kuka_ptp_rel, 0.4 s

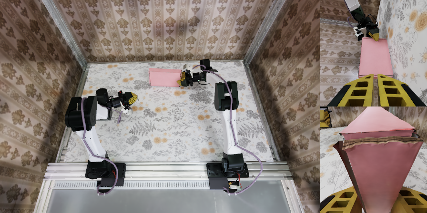R joints 6 152 120 -23 -72 -51, 546 -88 59, 7 96 -26, 99 -9 -8, 29. L joints 3 111 38 56 68 98, 386 171 109, 41 -90 -13, -19 5 -98, 0. Camera -169 0 946, 50 3 -86, 0 -100 -3

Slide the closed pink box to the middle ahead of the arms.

R: PTP_REL {A1 0.00, A2 -0.03, A3 -0.78, A4 1.30, A5 -0.04, A6 0.23}
R: GRIP(42.2)
